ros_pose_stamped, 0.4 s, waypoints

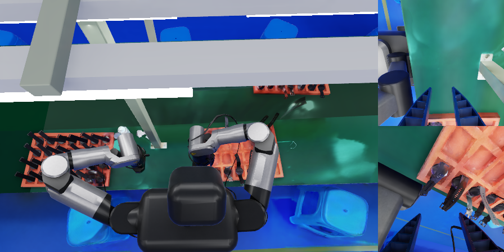R 216 -100 175, -24 -18 -96, 59 -81 0, 56. L 250 233 201, 0 0 -100, 100 2 0, 30. Camera 28 -13 1344, 35 0 -94, -2 -100 -1
right_pose: {position: {x: 0.2159, y: -0.1002, z: 0.1752}, orientation: {x: 0.940, y: 0.306, z: -0.142, w: 0.048}}
right_gripper: {position: 0.0559}
left_pose: {position: {x: 0.2504, y: 0.2329, z: 0.2009}, orientation: {x: -0.699, y: -0.715, z: 0.000, w: 0.003}}
left_gripper: {position: 0.0298}

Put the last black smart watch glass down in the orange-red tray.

right_pose: {position: {x: 0.2170, y: -0.1006, z: 0.1888}, orientation: {x: 0.940, y: 0.306, z: -0.140, w: 0.049}}
right_gripper: {position: 0.0560}
left_pose: {position: {x: 0.2505, y: 0.2329, z: 0.2008}, orientation: {x: -0.699, y: -0.715, z: 0.000, w: 0.003}}
left_gripper: {position: 0.0304}
